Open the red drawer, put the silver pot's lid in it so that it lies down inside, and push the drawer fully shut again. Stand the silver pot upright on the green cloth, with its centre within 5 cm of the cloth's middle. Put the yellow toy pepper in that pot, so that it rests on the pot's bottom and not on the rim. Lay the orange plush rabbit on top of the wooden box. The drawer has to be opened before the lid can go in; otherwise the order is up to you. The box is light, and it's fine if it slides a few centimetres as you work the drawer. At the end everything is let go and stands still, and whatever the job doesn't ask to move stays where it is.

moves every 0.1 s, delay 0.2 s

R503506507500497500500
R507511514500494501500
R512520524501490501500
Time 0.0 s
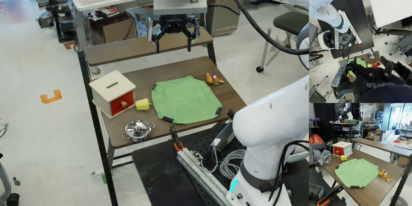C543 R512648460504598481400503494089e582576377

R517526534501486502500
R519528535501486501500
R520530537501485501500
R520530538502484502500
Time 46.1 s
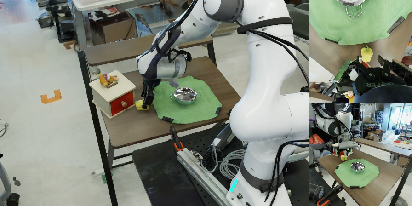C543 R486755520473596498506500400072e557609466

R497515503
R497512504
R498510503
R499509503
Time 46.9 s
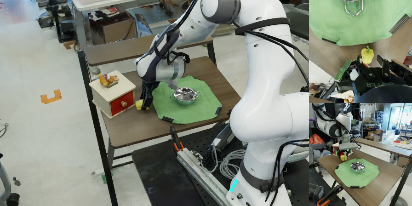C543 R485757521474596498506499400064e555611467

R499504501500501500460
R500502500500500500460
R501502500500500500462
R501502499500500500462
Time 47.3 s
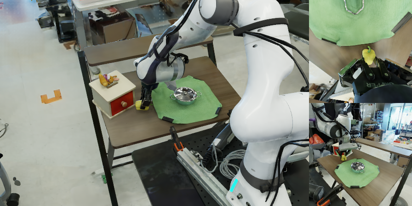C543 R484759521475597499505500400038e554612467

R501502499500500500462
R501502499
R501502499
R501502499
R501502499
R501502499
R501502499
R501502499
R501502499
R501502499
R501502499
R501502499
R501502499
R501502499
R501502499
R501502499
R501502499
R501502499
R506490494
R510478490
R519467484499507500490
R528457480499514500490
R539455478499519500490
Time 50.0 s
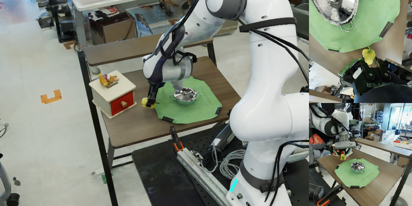C543 R493752518475597503487500401038e558604463

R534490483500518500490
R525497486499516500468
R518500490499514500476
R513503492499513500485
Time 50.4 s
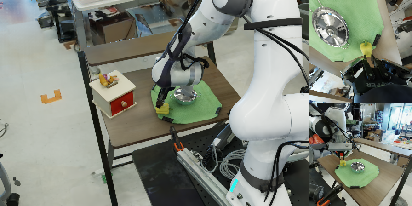C543 R503752514476597508470500405020e561600460

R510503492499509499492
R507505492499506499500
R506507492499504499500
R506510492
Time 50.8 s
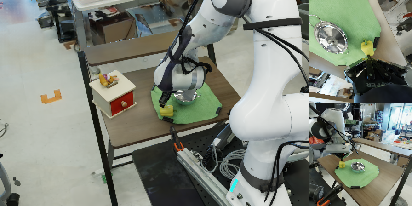C543 R506753514476596511460501409000e560600460

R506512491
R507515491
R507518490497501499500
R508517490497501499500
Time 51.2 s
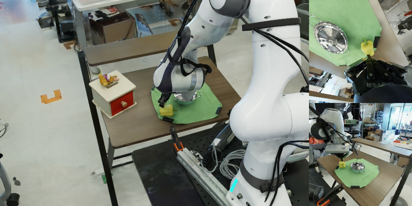C543 R505753514476596513458502409000e559600460

R509517490497501499500
R509517489496501499500
R509517489496501498500
R509517489496501498540
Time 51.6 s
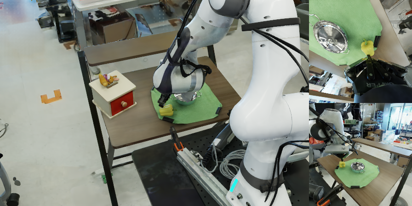C543 R505753515476596514458503409000e559601460

R509517489496501498540
R510517488496501498540
R510517487495501498538
R508517484495500498528
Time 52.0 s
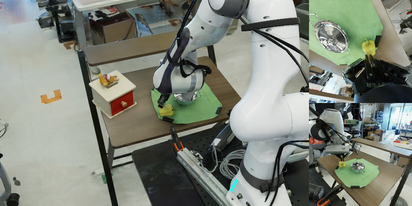C543 R505753515476596515458503409017e559601460

R507517483495500499518
R507516484495500499509
R507514485495500499500
R507513485495500499500
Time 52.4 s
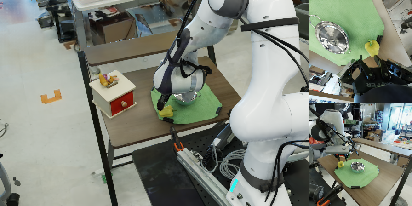C543 R506754516476596515457503410051e559601460

R507513485495500499500
R507513485495500499500
R507513485495500499500
R507513485495500499500
R507513485495500499500
R507513485495500499500
R507513485495500499500
R507513485495500499500
R507513485495500499500
R507513485495500499500
R507513486495500499500
R507513486495500499500
R507513485495500499500
R507513486495500499500
R507513486495500499500
R507513486495500499500
R507513486495500499500
R507513486495500499500
R500500500500500500500
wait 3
R502501498
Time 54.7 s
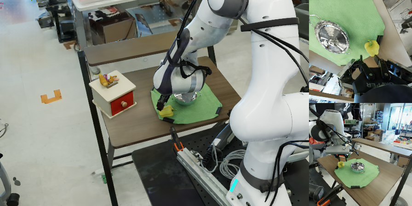C543 R505754516476596515457504410051e559602461

R502501498
R502501498
R502500498
R501500498
R501500498
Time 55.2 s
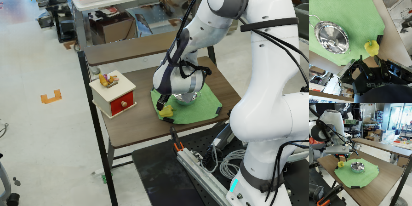C543 R505754516476596515456503410051e558602461

R501500498
R501500498
R500488499
R499475499
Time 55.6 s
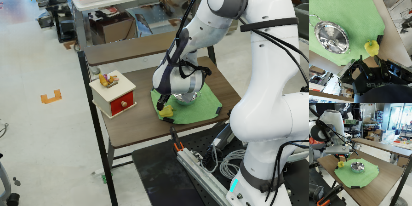C543 R505754516476596515457504410051e558602460

R492464497500506502500
R484453495501512504500
R472452490502515505500
R463454484502516505500
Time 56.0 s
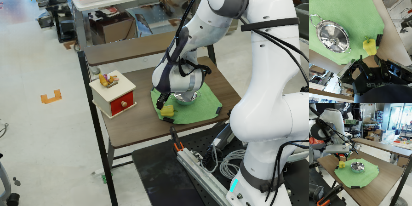C543 R505752516476596516455503411051e558600459

R459459482502515505500
R457464482502514504500
R458468485503514504500
R460471488503513504500
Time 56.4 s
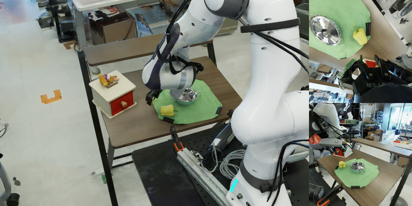C543 R494743512474595519445501417051e553595452

R471475494503510504500
R473477497503510504500
R476479500503511504500
R476480501503511504500
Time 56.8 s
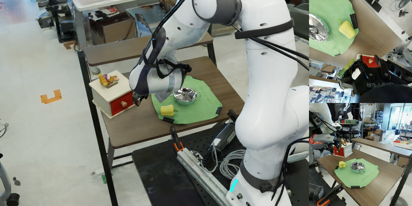C543 R483739507474594522438501422051e544593444

R475481499503510505500
R476482499503509505500
R480483500503509505500
R483485502502508504500
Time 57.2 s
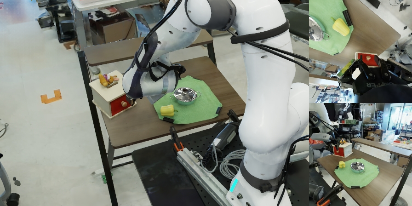C543 R478737506475593525432502426051e539593440

R486489503502508504500
R487492504502508505500
R488496504502509505500
R488497504502508505500
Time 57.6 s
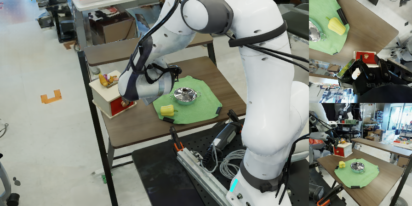C543 R474736505475593527429501430051e536593437

R489497504502507504500
R489495504502505504500
R489493505502504504500
R490491505502504503500
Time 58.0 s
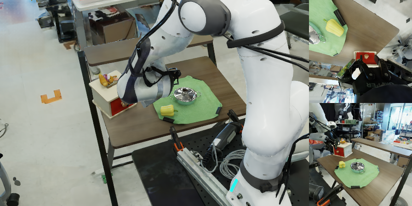C543 R474738504475592529426501433051e535594437

R490491505501504503500
R491492503501503503500
R494495502
R498497501
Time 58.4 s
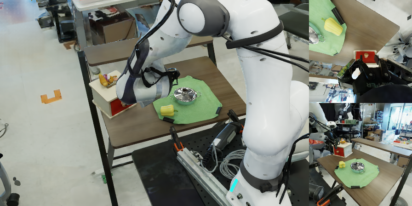C543 R472737505474592531424500435051e534594437

hold
hold
hold
R498511502
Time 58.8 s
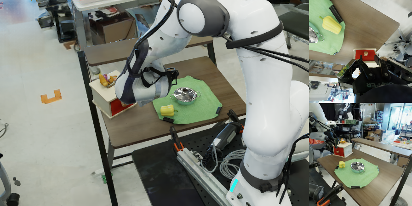C543 R471736506473591532423500436051e534595437

R495522505
R493531510
R491534514
R490533515
R490526514
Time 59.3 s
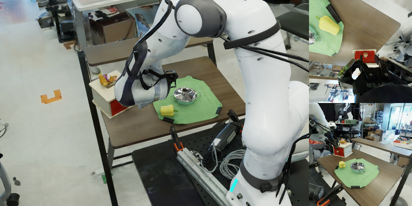C543 R470740506473591531423499436051e532597439

R490521512
R491516511
R492512510
R493511509
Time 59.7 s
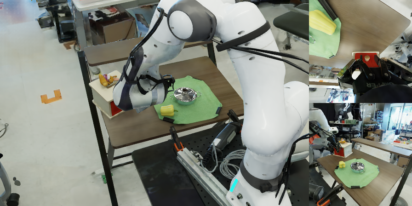C543 R469747509474591532423500436051e529603443

R494511509
R494511508
R495511508
R496509506
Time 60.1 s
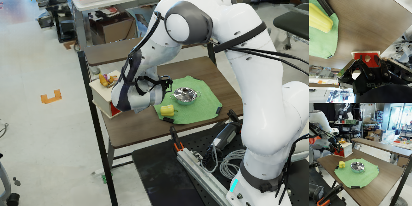C543 R467749511473591532423500436051e528606445

R498507505
R499505504
R500503503
R500503503501499500460
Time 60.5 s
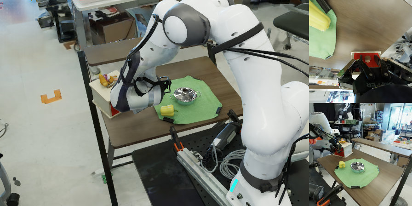C543 R466751512473591532423500436051e527608446

R501503502501499500460
R501503502500500499460
R501503502500500499463
R500501501500500500473
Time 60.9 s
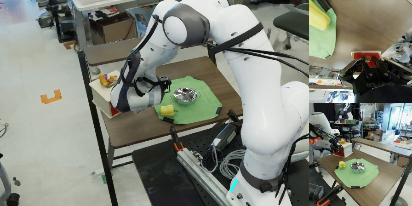C543 R466751513473591532423500436032e527608446

R500501501500500500476
R500501501500500500476
R500501501500500500476
hold
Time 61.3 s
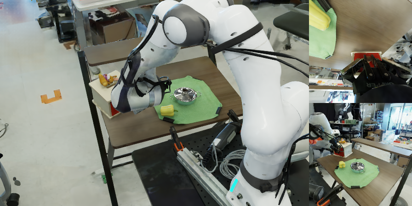C543 R466751513473591532423500436024e527609446

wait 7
R504498496
R508495492
R513494486
R519494480
R525493473
R529493469
R531493466
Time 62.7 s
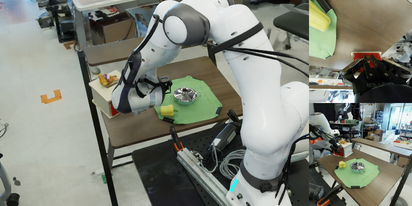C543 R466751512473590533423500436024e527608447

R532493465
R533493465
R532493465
R527493472
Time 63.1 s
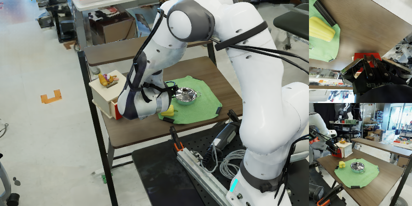C543 R472751506472590533423500436024e530606447

R525493474
R523493476
R522493476
R519493480
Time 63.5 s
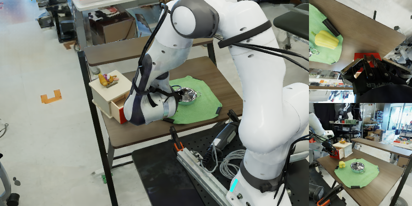C543 R476751500472590533423500436024e532604447

R518494481
R517494482
R517495482
R517495482
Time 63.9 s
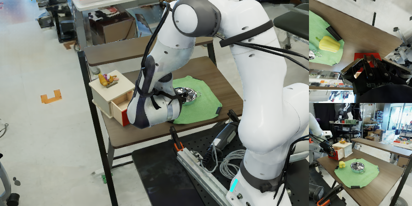C543 R479751497472590533423500436024e533604447

R518496482
R517496483
R515496485e504489491
R513496487e503489491
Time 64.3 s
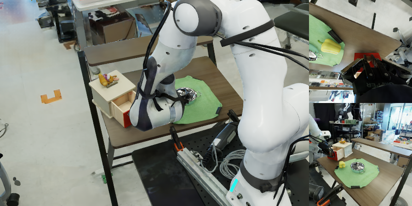C543 R481752495472590534423500436024e533603447

R512495488
R511495488
R511494489
R509494490
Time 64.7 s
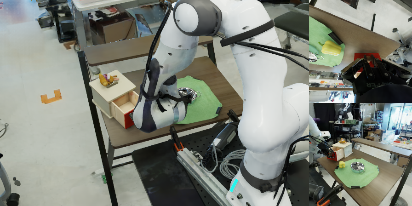C543 R482752494472590533423499436024e533603447

R507495494
R504495497
R501496500
R499497502
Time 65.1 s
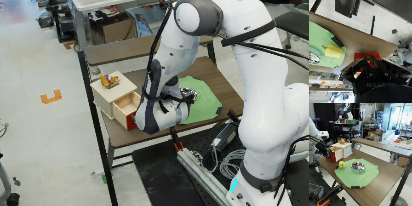C543 R484751491473591532423500436024e533602446

R497497503
R497497503
R497497503
R497498503
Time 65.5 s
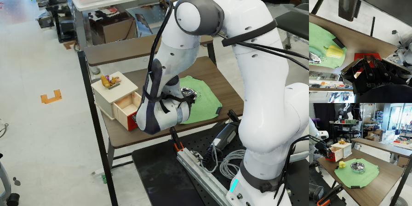C543 R485751490473591532423500436024e534601445

R497498503
R497498503
R497498503
R497499503
R497499503
R498500502
R498500502
hold
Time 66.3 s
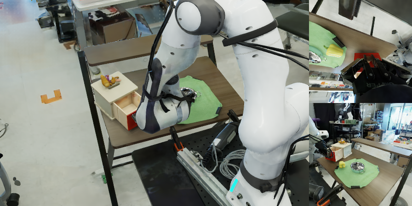C543 R484750491473591532423500436024e534600445

hold
hold
hold
hold
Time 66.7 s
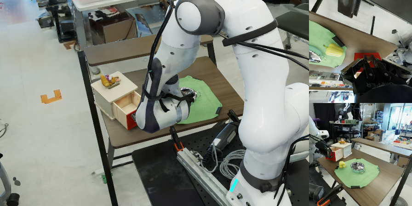C543 R484750491473591532423500436024e534600445

R500501500500500499520
R500501500500500499520
R501502500500500500520
R502502498500500499512
R504503497
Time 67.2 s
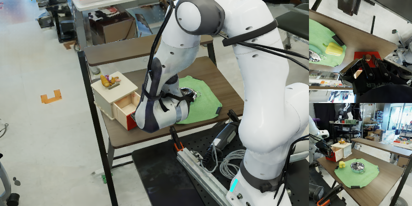C543 R483750492473591533423500436037e534600445

R504503497
R504503497
R504503497
R503503497
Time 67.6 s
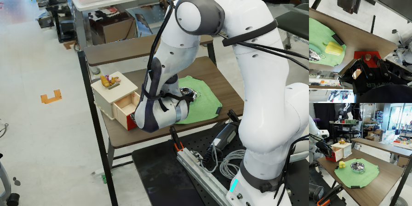C543 R483750492473590533424500435044e534600445

R502503498
R501502499
hold
R503488497
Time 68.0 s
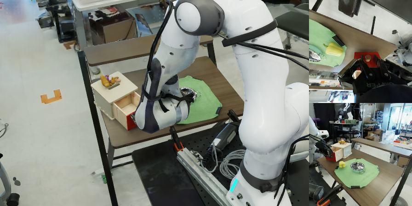C543 R484750491473591532424501436044e534600444

R506476494
R516457496496500497500
R524440498492500494500
R532441510491500493500
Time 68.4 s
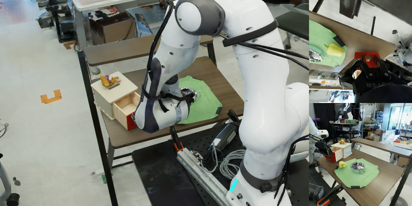C543 R485749490474591532423501436044e535598443

R535448518492499494500
R537461523493499495500
R529478516495499496500
R527489520496499496500
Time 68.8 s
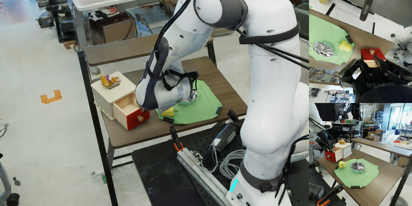C543 R493736494480595524423500437044e544587433

R526495525496498496500
R528498533495498495500
R521497530497498496500
R522496535497498496495
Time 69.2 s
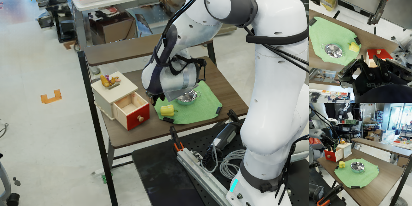C543 R502732499485597519422500438044e550583431

R522498537496497496495
R526500541495497495500
R521501536497498496500
R523503539498498496500
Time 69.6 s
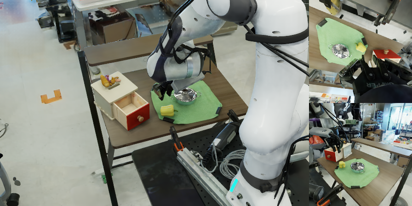C543 R509731507488598514422499437038e552583433

R524506540497498496500
R527507543497498495500
R522506537498498496500
R522507538498498496500
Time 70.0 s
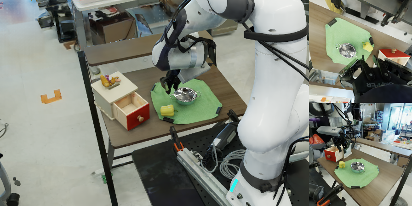C543 R517731515491599510422499437038e554584436

R521508535497498496500
R521508535497498495500
R520507534497498495500
R518507531498498496500
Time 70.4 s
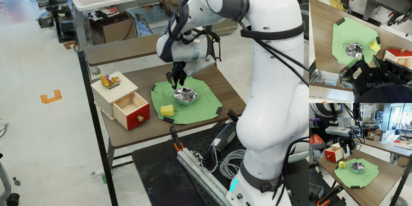C543 R523732523493600506422498437038e554587441

R512506524499498497500
R510509519499498496500
R509510516498498496500
R508511515498498496500
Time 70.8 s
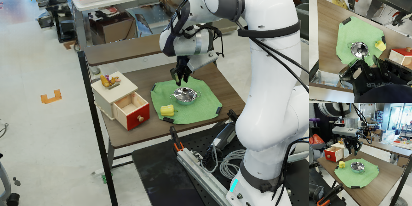C543 R527733529495600504422498437039e554589445

R509512516498498496500
R509512516499498496500
R510512516499499496500
R509510515499499496500
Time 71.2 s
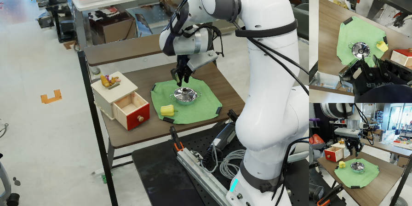C543 R528735530497600501422498437039e553591447

R508507513499499497500
R507505512
R506503510
R506503510
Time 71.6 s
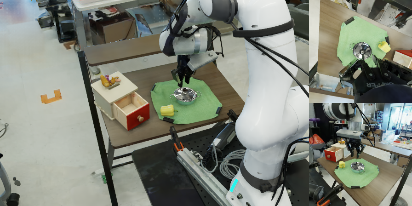C543 R529737532499600500423499437039e552593449

R506503509
R505503508
R502503505
R499502502
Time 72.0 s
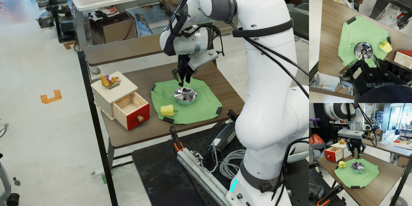C543 R531738533500600500423500436039e552594449

R497501500
R497499499
R498499499
hold
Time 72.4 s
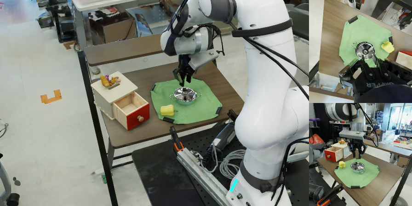C543 R531738534500600499424500435039e552594451

hold
hold
hold
hold
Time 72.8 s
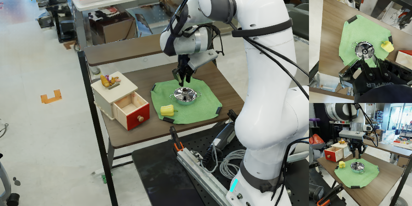C543 R531738534500600499423500436039e552595451

hold
R501508500
R502518501
R502527501
R502531503
R500531506
R498527508
R497523509503499501500
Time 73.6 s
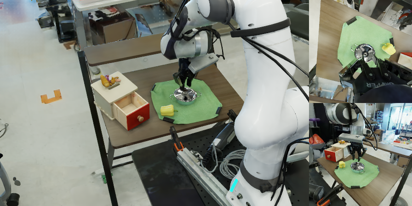C543 R532744533501600497423499436039e551597453

R496518509503499502500
R496516508503499502500
R497514507503500502500
R498514507503500502500
